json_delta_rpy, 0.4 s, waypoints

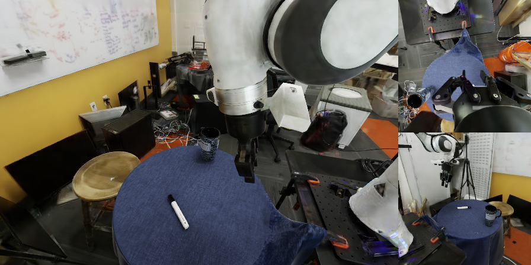R 416 90 304, -28 0 -96, 16 99 -4, 49. Camera 489 387 602, 15 -80 -57, -98 -21 3

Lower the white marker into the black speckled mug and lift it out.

{"arm": {"position": {"x": 153.6, "y": -40.0, "z": -112.8}, "rotation": {"roll": 4.8, "pitch": 10.9, "yaw": -23.9}}}
